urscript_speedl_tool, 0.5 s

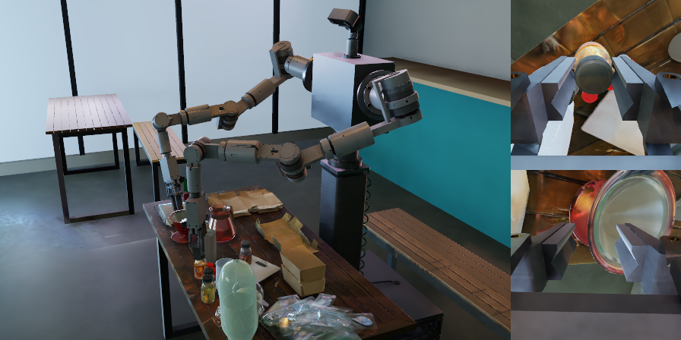R -313 841 1865, 21 91 -36, 46 -42 -78, 36. L -188 834 1484, 1 100 1, 17 -1 99, 30. Camera 960, 0 34 94, 100 0 0

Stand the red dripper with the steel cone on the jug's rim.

speedl(in_tool([0.002, 0.005, 0.055, 0.00, 0.00, -0.01]), a=5) # right
rq_move(255) # right
speedl(in_tool([-0.165, 0.085, -0.061, 0.00, 0.00, 0.36]), a=5) # left
rq_move(253) # left
